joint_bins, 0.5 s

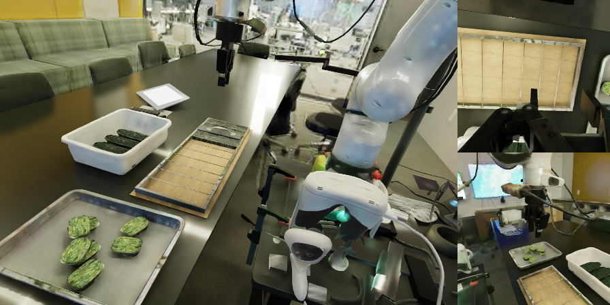R joints 3 -20 -7 -141 4 118 -17, 415 -8 380, -4 11 -99, -19 97 11, 51. Camera 123 716 586, 28 -82 -50, -92 -38 12

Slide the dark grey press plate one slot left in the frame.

119 154 113 133 124 150 108 146
